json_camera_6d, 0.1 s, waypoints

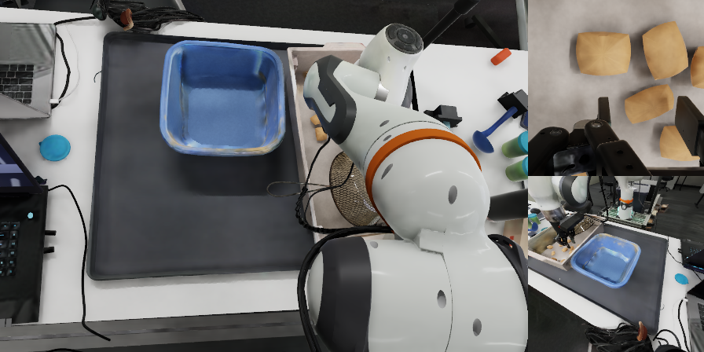R 185 -146 912, -16 25 95, -13 -96 23, 47. Camera 855, 16 -23 -96
{"arm": {"position": [0.185, -0.146, 0.912], "rotation": [-0.978, 0.088, -0.192, -0.132, -0.964, 0.231], "gripper": 0.047}}

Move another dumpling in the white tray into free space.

{"arm": {"position": [0.184, -0.150, 0.931], "rotation": [-0.982, 0.073, -0.175, -0.111, -0.969, 0.219], "gripper": 0.047}}
